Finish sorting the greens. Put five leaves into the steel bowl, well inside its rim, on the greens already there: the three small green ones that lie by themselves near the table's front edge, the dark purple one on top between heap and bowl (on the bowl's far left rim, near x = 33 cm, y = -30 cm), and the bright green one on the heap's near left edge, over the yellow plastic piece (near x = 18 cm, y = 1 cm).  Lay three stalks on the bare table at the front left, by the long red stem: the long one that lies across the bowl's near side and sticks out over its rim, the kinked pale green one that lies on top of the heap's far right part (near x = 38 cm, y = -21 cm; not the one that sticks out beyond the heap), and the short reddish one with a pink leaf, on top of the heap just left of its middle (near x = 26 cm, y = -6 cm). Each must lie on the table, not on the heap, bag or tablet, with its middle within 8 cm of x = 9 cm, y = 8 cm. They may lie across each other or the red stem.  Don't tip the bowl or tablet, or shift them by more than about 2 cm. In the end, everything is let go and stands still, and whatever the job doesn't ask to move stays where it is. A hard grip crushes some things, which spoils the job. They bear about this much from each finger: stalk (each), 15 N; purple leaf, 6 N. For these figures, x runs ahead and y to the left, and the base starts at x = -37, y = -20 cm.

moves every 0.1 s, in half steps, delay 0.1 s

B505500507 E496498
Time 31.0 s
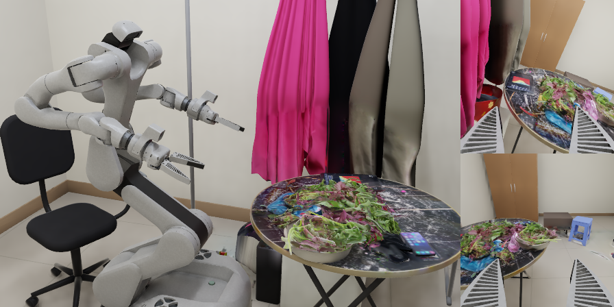C520 R478658626589538475472504404119e326615696 L515655755590533471481470406119e354615785 E500542

B509500512
B514500516
B517500519
B519499520
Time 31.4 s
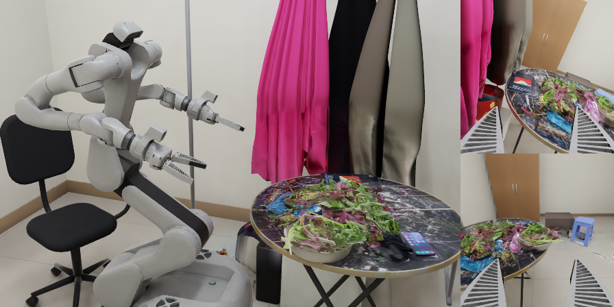C520 R481658626589538477473504404119e328615694 L515654756591532473483470406119e354615783 E500542

B520499520
B520499520
B520499520
B520499520
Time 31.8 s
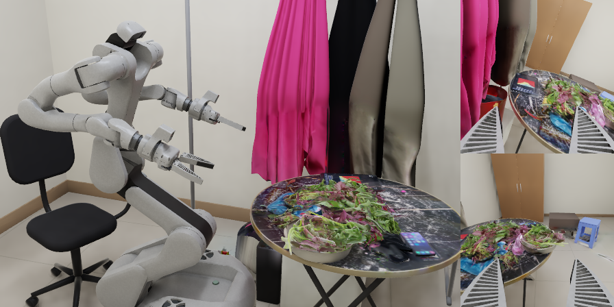C520 R488658626590538480477504403119e333615688 L518655757592533477486470406119e355615778 E500542

B520499519
B520499519
B520500520
B520500520
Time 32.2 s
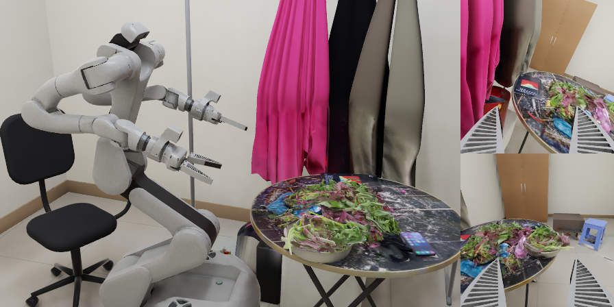C520 R495658627591538484481504402119e338615682 L520655759592533480490470405119e356615773 E500542

B520500520
B521500520
B521500520
B521501520
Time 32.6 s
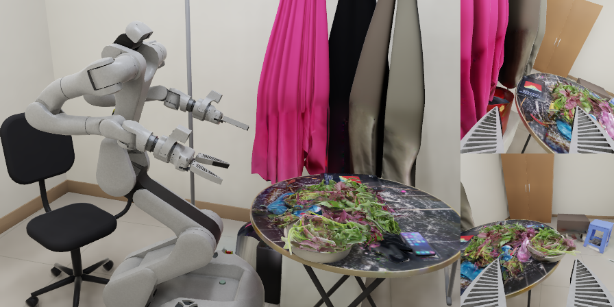C520 R502658627591538487485504401119e343615677 L522655760593533484494470405119e358615768 E500542

B521501520
B520501520
B520501520
B520500520
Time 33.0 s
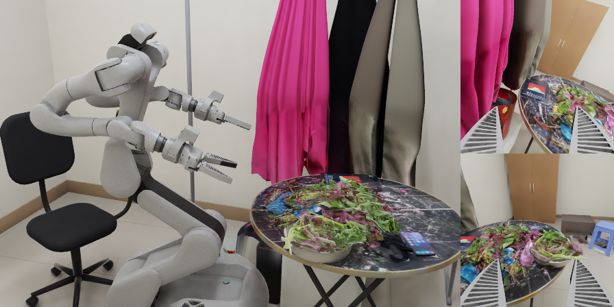C520 R510658628592538491489504401119e348615672 L524655762594533488498470405119e360615764 E500542

B520500519
B521500519
B521500520
B521501520
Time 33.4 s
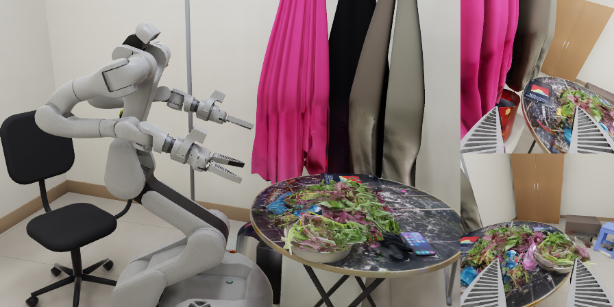C520 R517658630592538495493504400119e354615667 L526655764594533491501470405119e362615759 E500542

B521501520
B520501520
B520501520
B520500520
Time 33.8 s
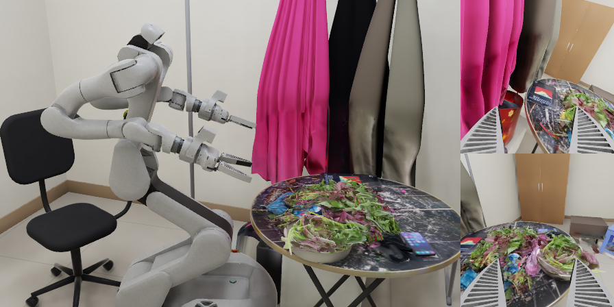C520 R524658631592538498497504400119e360615662 L528655766594533495505470405119e364615754 E500542

B520500520
B521500520
B516500514
B512501508
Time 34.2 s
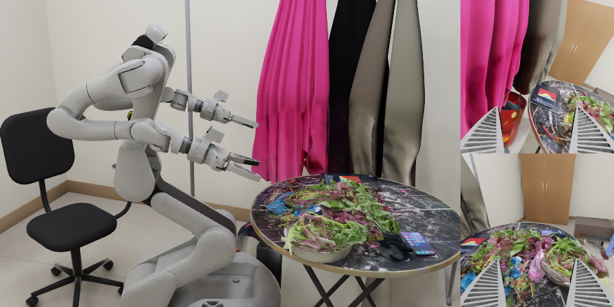C520 R531658633592538502500504400119e366615658 L530655768595533498509470405119e367615750 E500542

B508501504
hold
hold
hold
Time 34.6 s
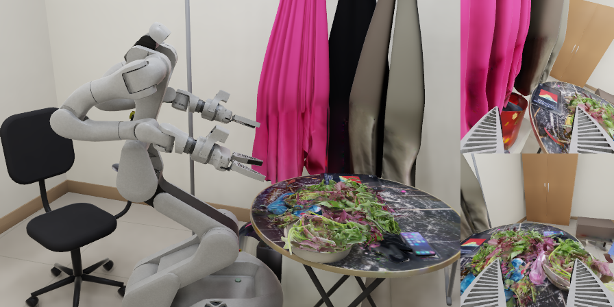C520 R534658634592538503501504400119e369617656 L531655768595533499510470405119e368615749 E500542

R512512522492476522500
R524522542484452542500
R532522562480436554500e771726270
R530524564476422552500e818628142
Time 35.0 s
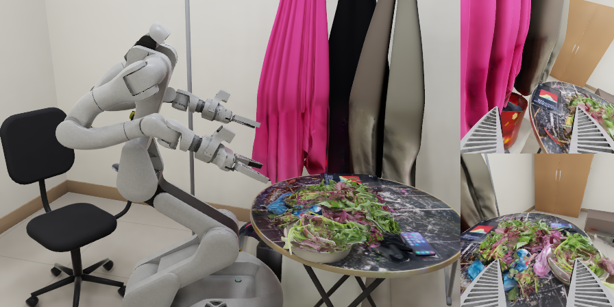C520 R536662638586550513514502401119e377628646 L531655768595533499510470405119e368615749 E500542

R522510544474440550500e822532130
R514516532462430560500e854408116
R506522530454416572500e888298128
R500526522458456582460e870194156
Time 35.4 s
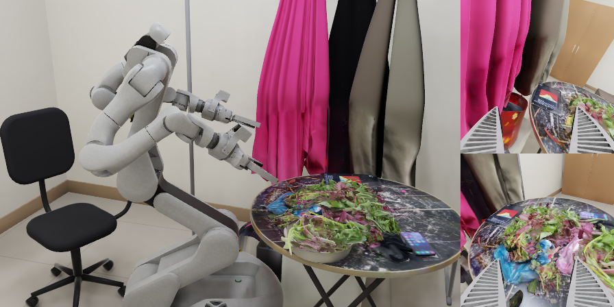C520 R540669652570562534537508408119e405641614 L531655768595533500510470405119e368616749 E500542

R498522498458504586460e864152222
R490534480466548590460e837182300
R494542414454568584470e783194350
R497580336460598594478e719202387
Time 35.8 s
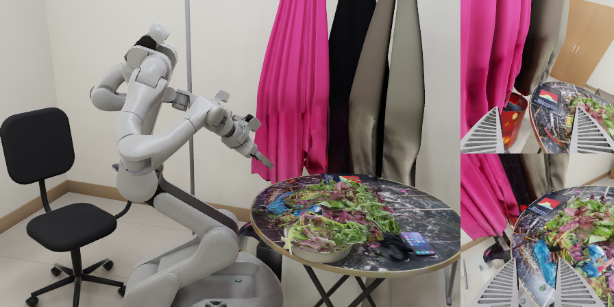C520 R537668684548570553560518422058e437629587 L531655768595533500510470405119e368616749 E500542

R511586276450606584500e662204413
R525572246436610568500e666144449
R527550266442598554500e634176467
R517550298446618560500e684160513
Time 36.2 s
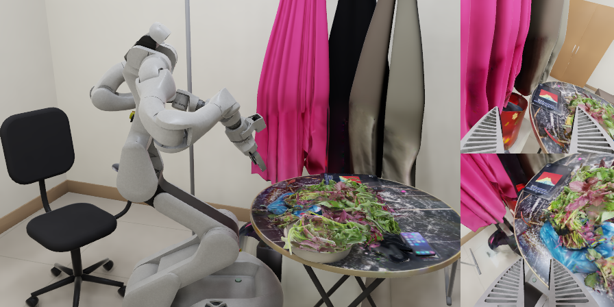C520 R533676685536583542548523415043e461611579 L531655768595533500510470405119e368616749 E500542

R507552332450640568500e728162565
R497572338446654574500e744184595
R495604306432664580500e743206615
R505654262420652572500e717236613
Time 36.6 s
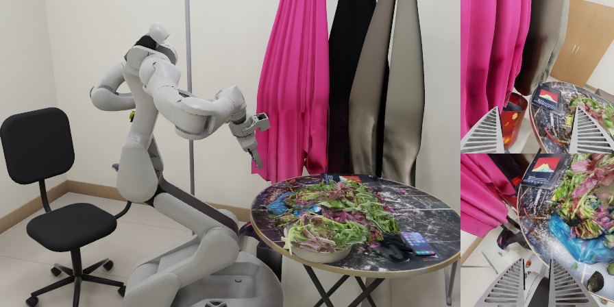C520 R529676698525586545530538412043e476602582 L531655768595533500510470405119e368616749 E500542

R517694228410636560500e685278611
R539704204408618544500e647320599
R561698204412600528500e610372587
R575644248428576510500e574420568
